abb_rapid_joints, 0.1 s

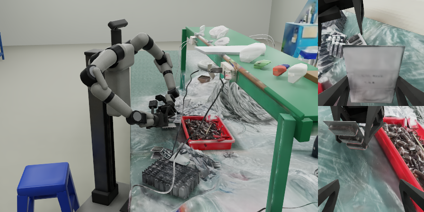R joints -26 80 -62 -110 16 -35 -32, 310 -129 129, 9 88 -46, 96 4 26, 80. L joints -32 54 -75 -104 -1 -29 -23, 275 -22 105, -6 -92 -38, -89 22 -39, 58. Camera 900 -1702 840, -34 88 -34, 93 36 0
T_ROB_R: MoveAbsJ [-25.9,79.9,-62.0,-109.9,15.5,-35.1,-32.0], vmax, fine, tool0;
T_ROB_R: g_MoveTo 80.4;
T_ROB_L: MoveAbsJ [-32.3,54.1,-75.2,-104.4,-0.6,-29.1,-23.3], vmax, fine, tool0;
T_ROB_L: g_MoveTo 57.8;

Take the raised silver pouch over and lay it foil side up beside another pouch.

T_ROB_R: MoveAbsJ [-30.6,82.5,-64.1,-115.2,12.5,-23.6,-32.3], vmax, fine, tool0;
T_ROB_R: g_MoveTo 80.7;
T_ROB_L: MoveAbsJ [-36.5,57.1,-78.5,-108.8,-4.8,-23.5,-24.5], vmax, fine, tool0;
T_ROB_L: g_MoveTo 53.3;
